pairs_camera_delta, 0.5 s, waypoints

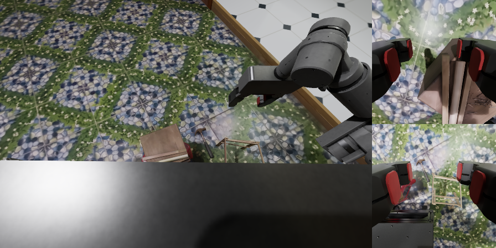R 262 -95 774, 0 16 99, 100 1 0, 106. L -850 314 1003, -11 34 93, 71 -63 31, 106. Base. Camera 957, 1 -43 -90

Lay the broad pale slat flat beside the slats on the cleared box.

R: position x=+0 y=+0 z=+0 grip=-1 | L: position x=+33 y=+26 z=-12 rotation rx=+0.3 ry=+0.2 rz=-0.3 | base forward=+0 left=+0 turn_left=+0.0
